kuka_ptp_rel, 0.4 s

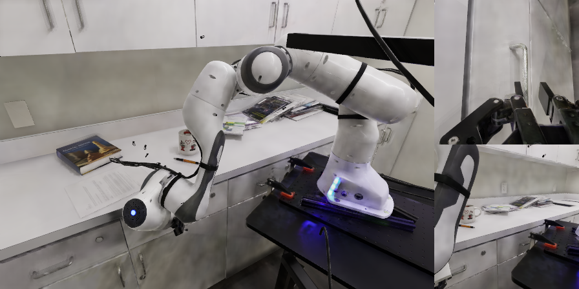R joints 35 67 19 -87 -63 109 31, 456 337 -94, 27 -64 -72, -77 31 -56, 26. Camera -49 747 555, 55 -69 -47, -78 -62 0

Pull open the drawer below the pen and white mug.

PTP_REL {A1 -0.58, A2 1.77, A3 -0.55, A4 0.81, A5 -1.01, A6 0.93, A7 0.26}
GRIP(26.3)
